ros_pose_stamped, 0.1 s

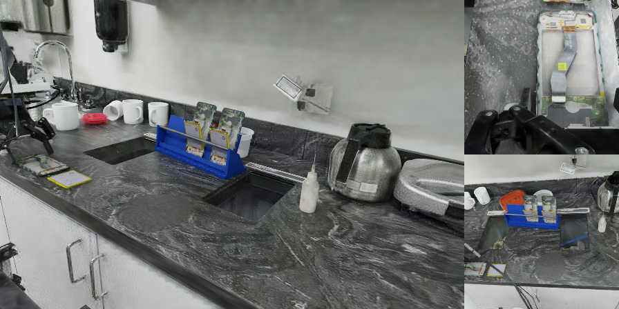R 345 351 11, 1 -59 -81, -100 -2 0, 88. Camera 13 -468 324, 80 49 -34, 55 -83 7
pose: {position: {x: 0.3450, y: 0.3513, z: 0.0113}, orientation: {x: 0.678, y: -0.666, z: 0.224, w: 0.218}}
gripper: {position: 0.0878}

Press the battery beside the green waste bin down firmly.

pose: {position: {x: 0.3442, y: 0.3507, z: 0.0527}, orientation: {x: 0.677, y: -0.667, z: 0.221, w: 0.218}}
gripper: {position: 0.0882}
